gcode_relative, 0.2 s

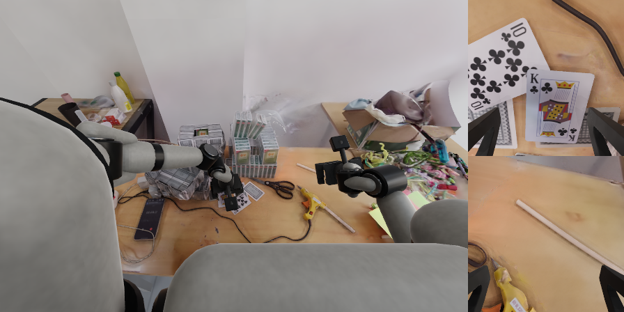R 459 -274 181, 73 -12 -67, 3 -98 21, 89. L 439 92 35, 0 -1 -100, -22 97 -1, 70. Base. Camera 65 60 657, 69 1 -72, 0 -100 -1

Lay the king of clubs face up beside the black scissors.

T2 G91 G1 X-0.7 Y1.0 Z-0.1 A0.2 B0.0 C-0.2 S71.8
